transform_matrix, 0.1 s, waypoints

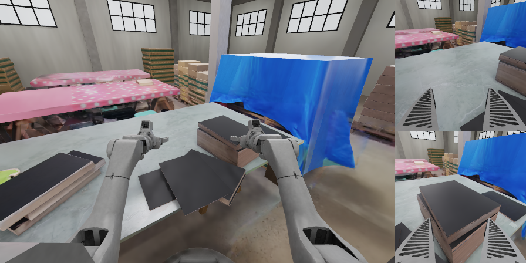R 520 -244 227, 90 -3 -43, -2 -100 3, 119. L 520 235 217, 90 1 -44, 0 -100 -1, 119. Base. Camera -236 25 665, 88 -2 -47, -1 -100 1
right matrix: 0.430 -0.019 0.903 0.520 0.019 -0.999 -0.030 -0.244 0.903 0.029 -0.429 0.227; gripper: 0.119
left matrix: 0.443 0.005 0.897 0.520 -0.009 -1.000 0.010 0.235 0.897 -0.012 -0.443 0.217; gripper: 0.119
base: 0.000 0.000 0.000

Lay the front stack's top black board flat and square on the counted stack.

right matrix: 0.429 -0.019 0.903 0.520 0.019 -0.999 -0.030 -0.244 0.903 0.029 -0.429 0.227
left matrix: 0.443 0.005 0.897 0.520 -0.009 -1.000 0.010 0.235 0.897 -0.012 -0.442 0.217
base: 0.010 -0.002 -0.017
